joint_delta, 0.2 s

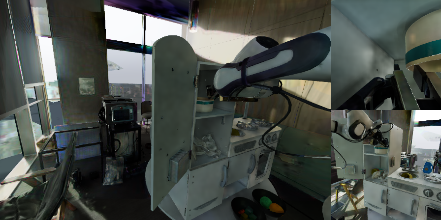R joints -44 -41 39 -140 27 160 -2, 560 -32 676, 79 -25 -56, 31 95 2, 27. Camera 47 490 759, 87 -43 -23, -44 -90 3

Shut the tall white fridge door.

R513471482496503468497500
